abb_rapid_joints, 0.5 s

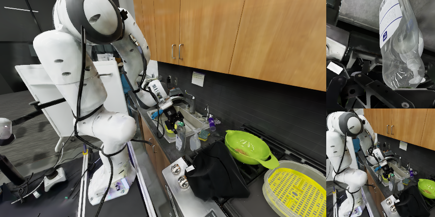R joints 41 -10 -21 -157 -59 132 135, 389 27 294, 23 -54 -81, 92 38 1, 88. Camera 38 -426 760, 40 78 -47, 88 -48 -4
MoveAbsJ [41.1,-10.4,-21.5,-157.0,-59.4,132.3,134.9], vmax, fine, tool0;
g_MoveTo 88.2;

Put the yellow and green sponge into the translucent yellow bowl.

MoveAbsJ [47.4,-16.9,-17.5,-152.7,-47.9,124.3,123.4], vmax, fine, tool0;
g_MoveTo 87.9;
